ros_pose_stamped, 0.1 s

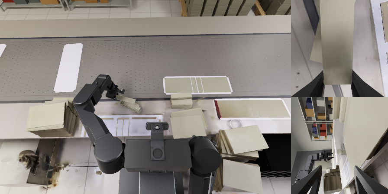R 176 -266 131, 88 44 -16, -14 -9 -99, 50. L 515 277 92, -7 -24 -97, -97 24 1, 37. Camera -159 43 1249, 50 0 -86, 0 -100 -1
right_pose: {position: {x: 0.1756, y: -0.2657, z: 0.1313}, orientation: {x: -0.652, y: 0.395, z: -0.344, w: 0.548}}
right_gripper: {position: 0.0497}
left_pose: {position: {x: 0.5151, y: 0.2771, z: 0.0921}, orientation: {x: 0.610, y: -0.783, z: 0.072, w: 0.100}}
left_gripper: {position: 0.0370}

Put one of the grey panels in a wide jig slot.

right_pose: {position: {x: 0.1742, y: -0.2684, z: 0.0967}, orientation: {x: -0.623, y: 0.366, z: -0.343, w: 0.601}}
left_pose: {position: {x: 0.4836, y: 0.2699, z: 0.0880}, orientation: {x: 0.664, y: -0.736, z: 0.086, w: 0.103}}
left_gripper: {position: 0.0261}
